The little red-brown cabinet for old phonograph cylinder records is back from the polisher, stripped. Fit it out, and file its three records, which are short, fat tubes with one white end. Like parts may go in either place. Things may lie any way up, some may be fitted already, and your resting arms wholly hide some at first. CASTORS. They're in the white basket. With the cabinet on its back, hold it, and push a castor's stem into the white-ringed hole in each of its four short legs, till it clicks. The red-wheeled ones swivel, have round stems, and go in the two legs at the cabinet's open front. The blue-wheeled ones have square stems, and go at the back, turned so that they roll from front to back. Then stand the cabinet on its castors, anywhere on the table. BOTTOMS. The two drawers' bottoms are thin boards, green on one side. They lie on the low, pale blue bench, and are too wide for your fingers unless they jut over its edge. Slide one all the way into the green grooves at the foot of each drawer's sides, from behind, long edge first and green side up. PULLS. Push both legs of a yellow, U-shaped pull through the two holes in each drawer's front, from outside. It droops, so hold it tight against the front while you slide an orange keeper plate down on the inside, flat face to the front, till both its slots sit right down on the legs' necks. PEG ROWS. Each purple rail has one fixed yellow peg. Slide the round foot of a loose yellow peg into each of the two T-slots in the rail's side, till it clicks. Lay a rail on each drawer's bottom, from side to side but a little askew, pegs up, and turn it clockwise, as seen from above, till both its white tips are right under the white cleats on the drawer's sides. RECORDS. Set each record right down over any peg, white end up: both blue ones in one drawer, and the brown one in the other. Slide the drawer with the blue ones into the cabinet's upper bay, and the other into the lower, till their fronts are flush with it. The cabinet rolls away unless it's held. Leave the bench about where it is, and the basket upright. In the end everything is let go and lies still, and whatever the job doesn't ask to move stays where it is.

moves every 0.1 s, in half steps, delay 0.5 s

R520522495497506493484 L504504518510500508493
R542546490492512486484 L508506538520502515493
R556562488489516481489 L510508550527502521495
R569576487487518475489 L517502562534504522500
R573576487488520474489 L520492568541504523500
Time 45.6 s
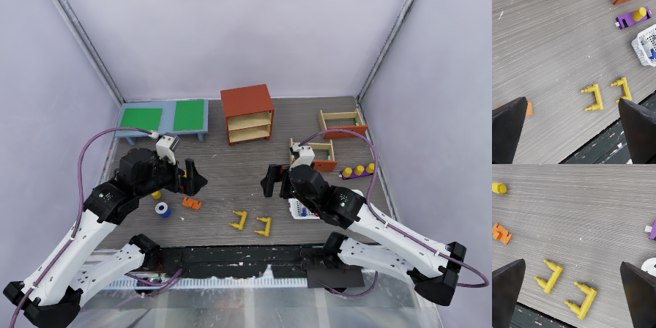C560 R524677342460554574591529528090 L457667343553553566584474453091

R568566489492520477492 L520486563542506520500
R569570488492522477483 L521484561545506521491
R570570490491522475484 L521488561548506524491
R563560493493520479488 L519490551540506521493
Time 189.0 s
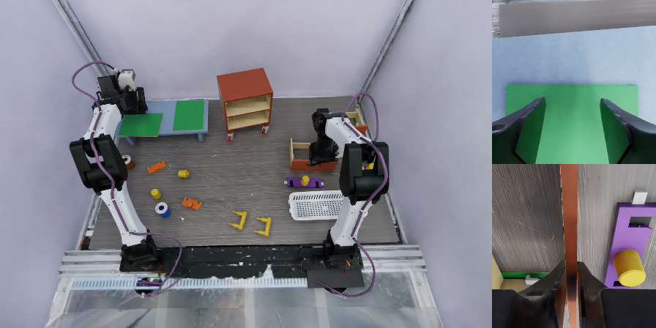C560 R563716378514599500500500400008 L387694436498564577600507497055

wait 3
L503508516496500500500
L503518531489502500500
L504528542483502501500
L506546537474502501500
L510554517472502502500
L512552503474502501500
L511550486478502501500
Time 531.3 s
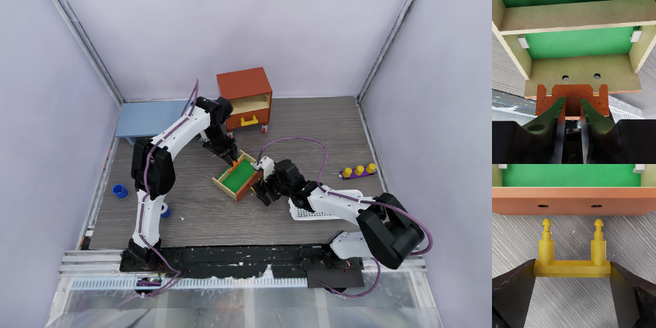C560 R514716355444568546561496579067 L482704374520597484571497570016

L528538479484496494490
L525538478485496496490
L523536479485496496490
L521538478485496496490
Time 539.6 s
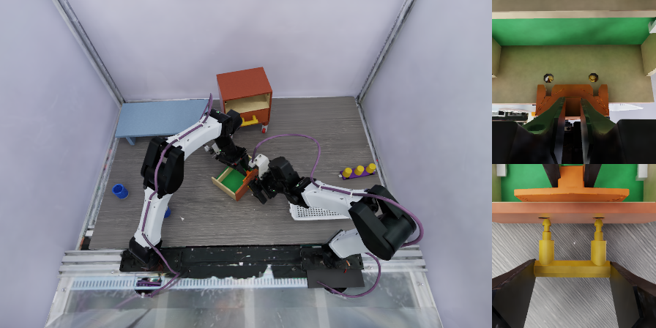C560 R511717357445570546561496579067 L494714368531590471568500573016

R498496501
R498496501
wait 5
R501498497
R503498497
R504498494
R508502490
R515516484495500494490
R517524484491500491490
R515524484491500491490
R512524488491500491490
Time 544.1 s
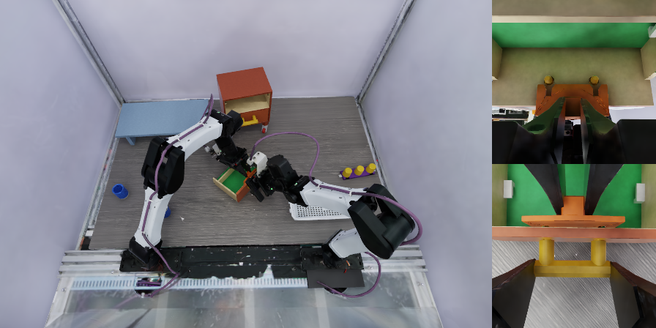C560 R509715359443568547561497580067 L494714367532590470568500573016

L507500497
L507500492
L507500490501502502490
L505500491
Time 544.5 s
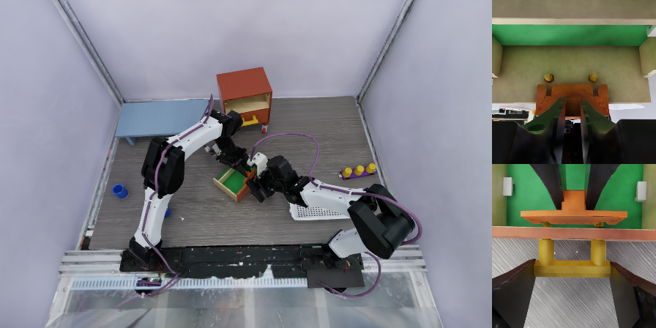C560 R509715358443568546561497580067 L494714367532590470568500573016

L503500492
L500500496
hold
hold
hold
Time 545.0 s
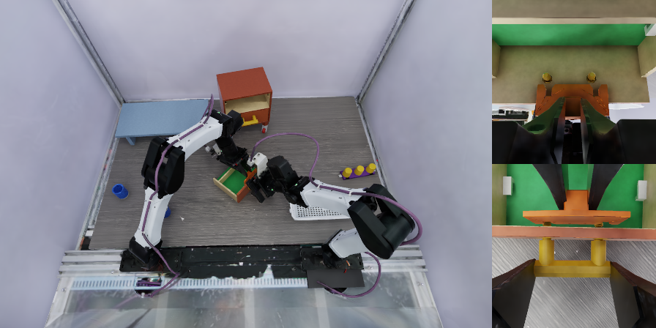C560 R509715358443568546561497580067 L495714367532590470569500573016

hold
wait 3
L495500498502500504490
L489500500502502505490
L488498503503502507490
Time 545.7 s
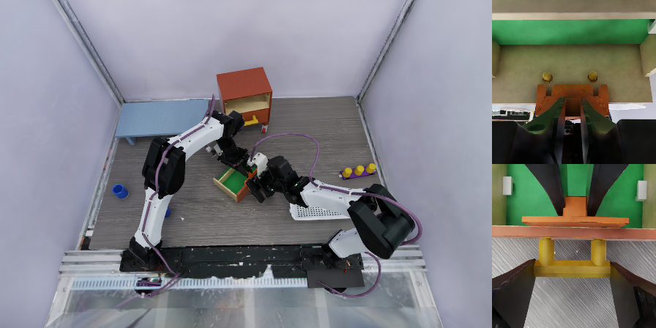C560 R509715358443568546561497580067 L495715367531590470569500572016

L488496503504504505490
L493494503
L497492503
L500490504
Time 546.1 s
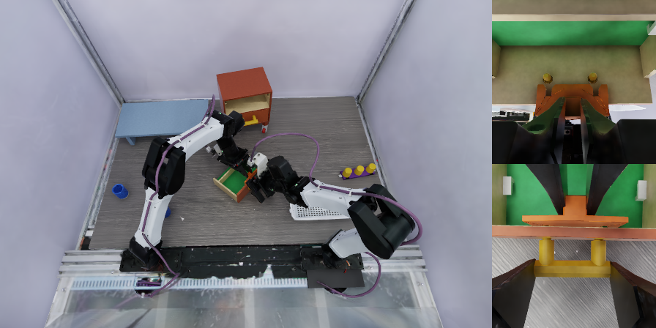C560 R509715358443568546561497580067 L495715367531591471569500572016

L499490503
L502490504
L502490504
L502490504
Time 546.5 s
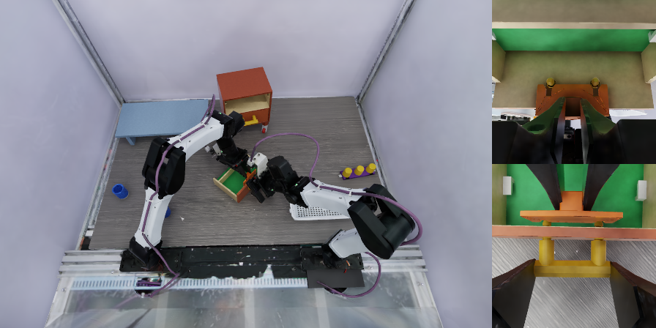C560 R509715358443568546561497580067 L494715367528592471569501572016

L501492502
hold
hold
hold
hold
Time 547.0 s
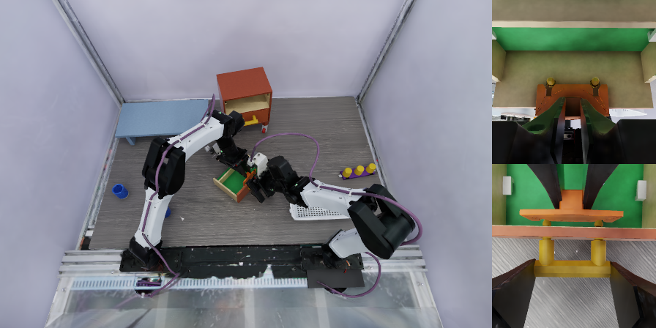C560 R509715358443568546561497579067 L494715367528592472569501572016

hold
R497496503502502504490 L504498498499498498490
R493492508506502508490 L507498497
R493492508509504511490 L511498495
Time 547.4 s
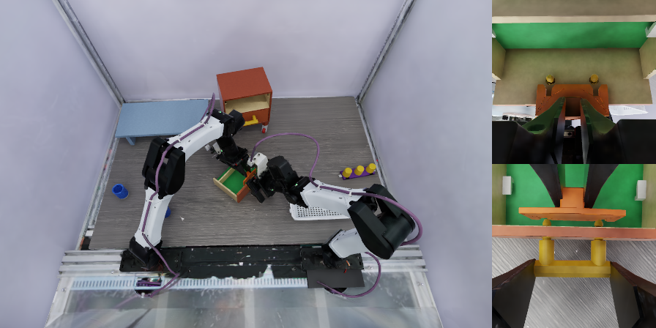C560 R509715358443568546561496579067 L494714367528592472570501571016

R493492508510504513490 L514498492
R494494507507504510490 L514500492
R496496506503502507490 L513500494
R496496506 L508502499
R495494504 L506504499
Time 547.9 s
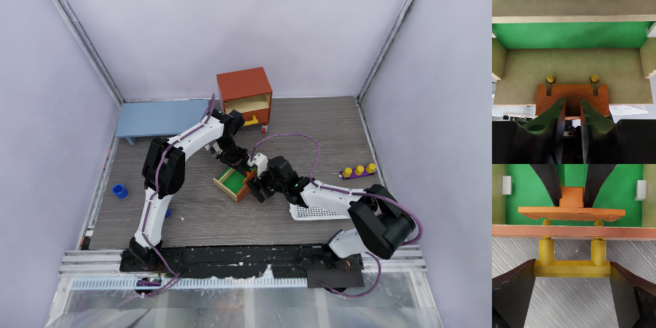C560 R509715358443568547561496579067 L494714367528592472570501571016

R494494505 L506506499
R494494507 L506508499
R496496506 L506510499
R495496504 L506514499
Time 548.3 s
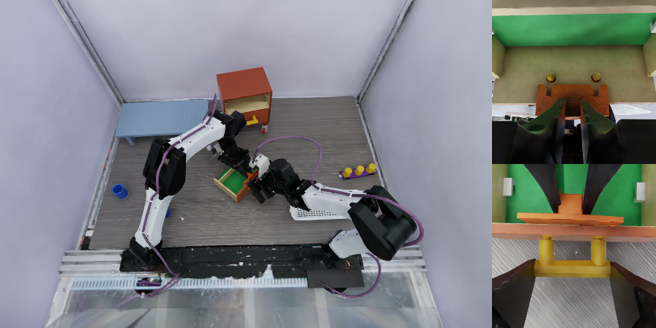C560 R510716358441565549561496579067 L495714366527592471571501570016

R495496504 L504520498
R495494504 L504528498
R495494504 L503530497
R495496504 L500530496498498501490
R495496504 L499532494496498502490
R497496503 L499534492495498502490
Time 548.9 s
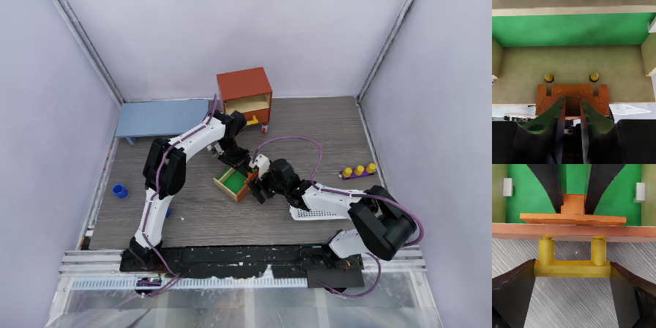C560 R510716358441565549561496579067 L495714366528592472571500570016

R497496503 L499532494
R496496502 L499530494
R496496502 L500530496
R497496503 L500530496
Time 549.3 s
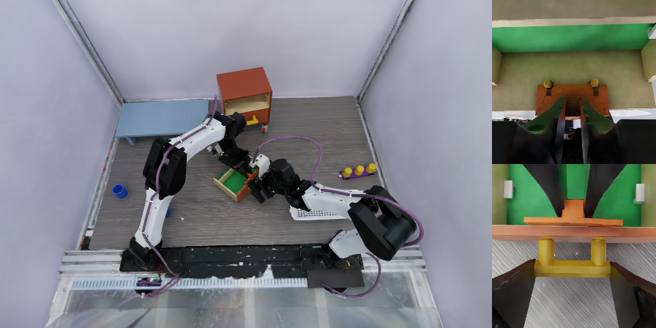C560 R509716358441564549562496579067 L495716366528592472571499570016

R497496503 L500530496
R497498503 L500530496
R497496503 L500528496
R497494503 L500526496
R497496503 L499526494
R495496504 L498526495
R497496503 L497526493498498505490
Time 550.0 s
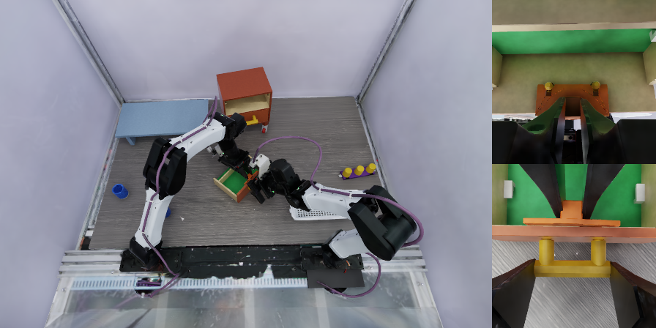C560 R509716358441564549562497579067 L495717366528592472571500570016

R497494503 L499526494498498505490
R497496503 L499526494498498505490
R497496503 L499524494498500505490
R497496503 L499526494498500505490
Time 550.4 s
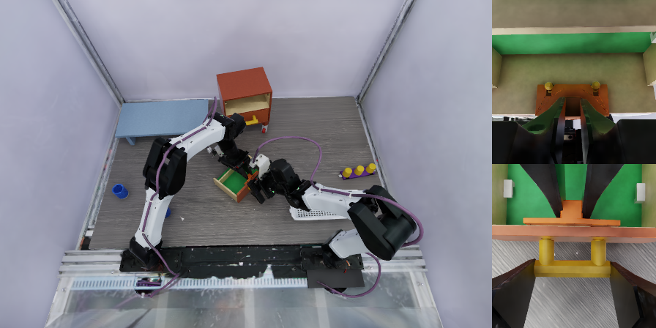C560 R509716358441564549562497579067 L495717366529591472571500571015

R497496503 L499526494498500505490
R497496503 L499526494498500505490
R497496503500502500490 L497528493497500508490
R495494504499502498490 L495532494498500510490
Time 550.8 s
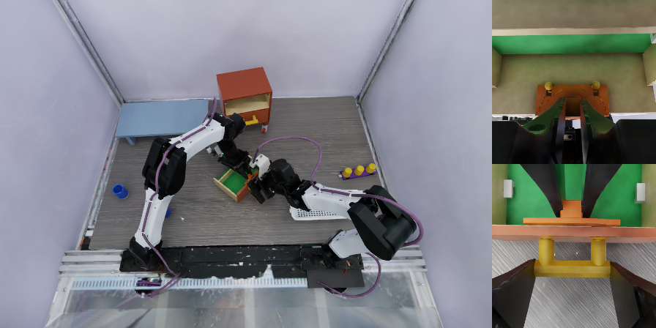C560 R509716358441564549562497579067 L495717366530591472570499571015

R495494504 L495534494498500510490
R494492507 L495536494498500510490
R494492507 L495536494495500509490
R494492507 L494536492495500509490
R494492507 L494536492495500509490
R494492507 L495536494497500508490
R494494507 L495536494497500508490
R494494507 L495536494497500508490
R494494507 L494536492495500509490
R494494507 L494536492495500509490
R494494507 L494536492495500509490
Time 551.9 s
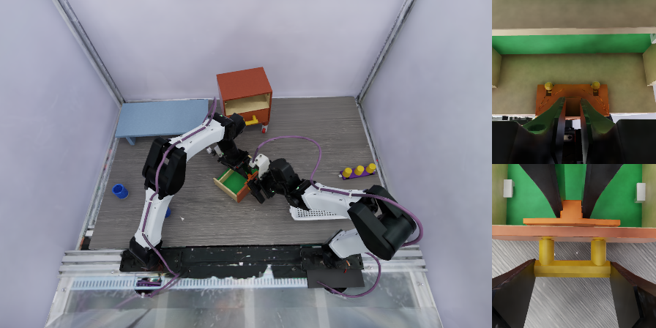C560 R509716358442565548562497579067 L495717366530591472570499571015

R494494507 L494536492497500508490
R494494507 L494536492497500508490
R494494507 L494536492495500509490
R494494507 L494536492496500511490
R494492507 L494536492498500510490
R494490507503500503490 L497530493497500508490
R494486507 L497522493496502506490
R494486507 L496518491496502506490
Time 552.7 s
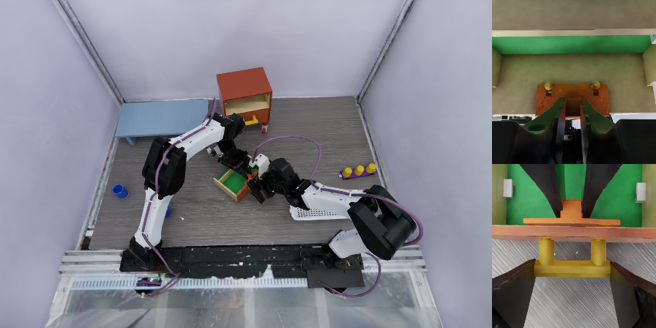C560 R509716358442565548562497579067 L495717366530591471570499571015

R494486507 L499512492
R494486507 L499508494497500503490
R494486507 L500502496
R494486507 L501496497498502501490
R494486507 L502492499500502500490
R494486507 L502492499
R494486507 L503492501
R494488507 L503492501
R494488507 L503492501
R494488507 L502494499
R495490504 L502494499
R497494503 L502494499
L503494497
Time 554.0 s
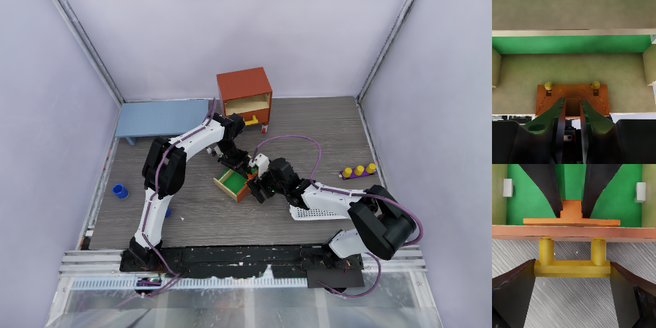C560 R509716358442566548562497579067 L495717366530591471570499571015

L502494495
L502494495
L502494495
L502496495
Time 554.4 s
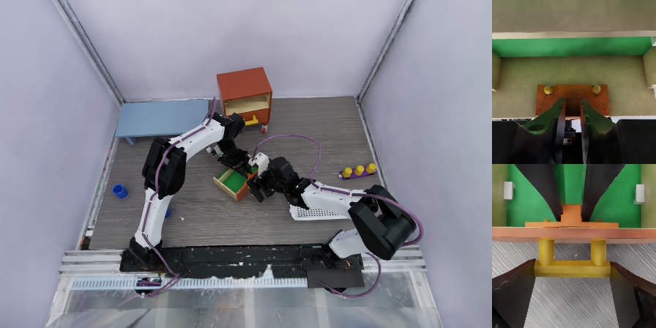C560 R509715359442565549562496578067 L495717367530591472570499571016

L502496495
L502496495
L502496495
L503500497
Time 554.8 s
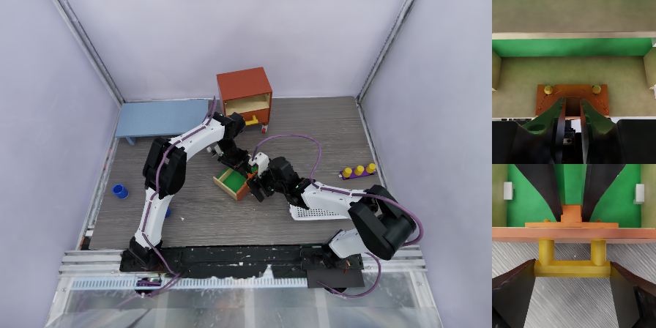C560 R509714359442565549562496578067 L495717367529591472570499571016

L501506497500500500490
L499510498
L498514501499500503490
L497518499
L497520497
L497520499
L497520499
L497520499
L497520499
L497520499
L497518499
L497514497
L497512497
L497512499
R498496501 L496508500
R496494502 L495508502501500506490
R496494502 L495508502501500506490
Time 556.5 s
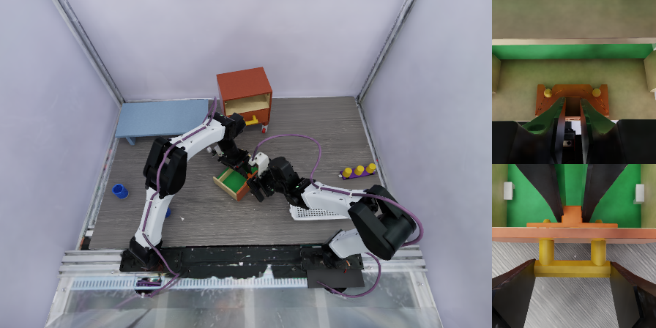C560 R509714359442565549562496578067 L495718367529591472570500571015

R499494503 L495506502
R499494503 L496506502
R497494503 L496506502
R496494502 L496506502
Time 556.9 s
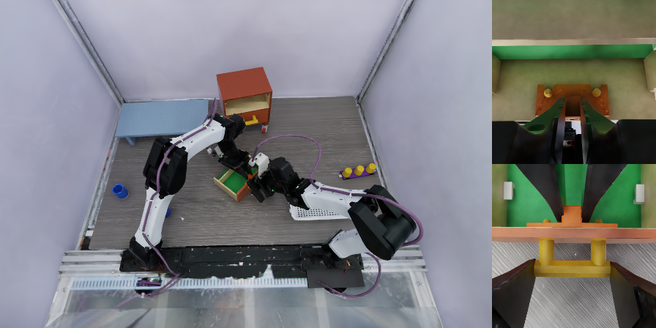C560 R509715359442565549562496578067 L495718366530591471570500571016

R497494503 L496504502
R497494503 L495504502
R497494503 L495502502
R497492503 L496502502
R497492503 L495502502
R497494503 L495502502
R497494503 L496502502
R497494503 L496502502
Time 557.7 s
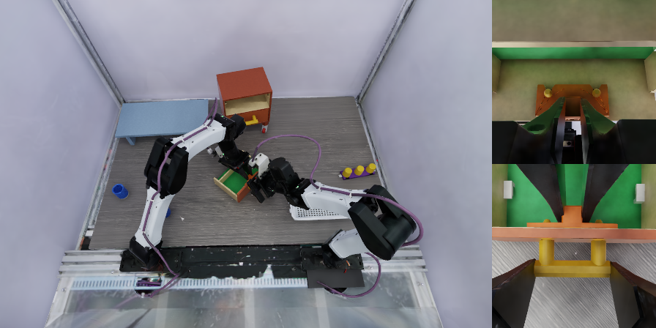C560 R509715358442566549562497578067 L495719366529591470570501571016

R503500501 L496502502
R507508497500500500490 L496502502
R507506497500502500519 L496502502501500502530
R505506498500500500519 L496502502500500500530
R506506495499500498518 L499500503500500500527
R523546479484502485500 L509480500500498489500
R534584463472502473500 L514470502501498487500
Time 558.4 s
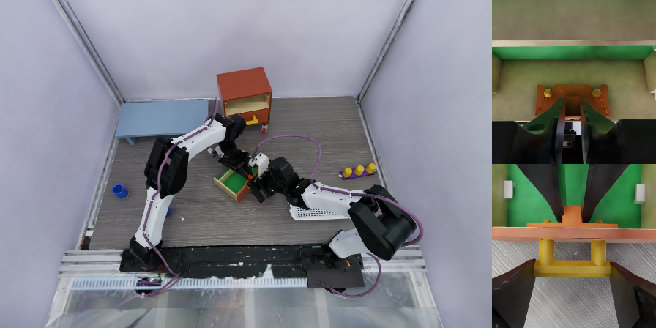C560 R509715358442565548562497579067 L495719366529591471570501571016

R540600458466502469500 L514468502501498487500
R541600460466502469500 L514468502501498487500
R558584443464502468500 L503464507501500488500
R570560427464500468500 L492460512502502490500
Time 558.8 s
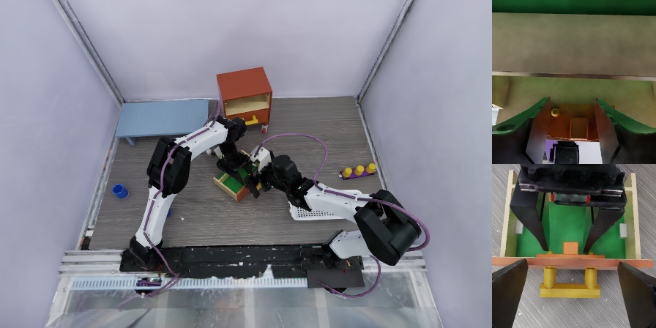C560 R505704362434550557562493578085 L493723366522593471571506570045

R586540419464500468500 L481458515501502493500
R596528417464500468500 L470454520500502496500
R612538432460504470491 L472442521501500497500
R619550444453506469491 L477432517
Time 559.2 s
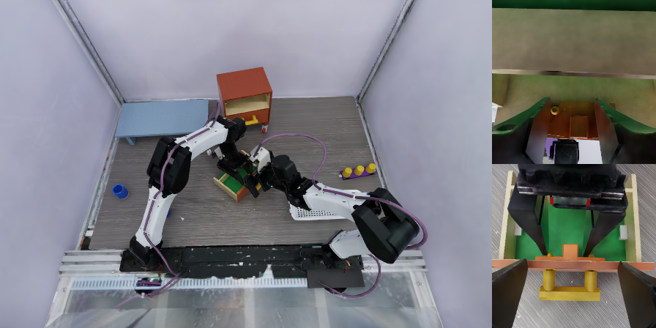C560 R506707362435552555562494578085 L494723366523592469571505570045

R609552455455506472493 L484436509500500500500
R603540460455506474494 L485434507
R595526463460504479494 L484430509502500499500
R592518465461504482500 L483432512
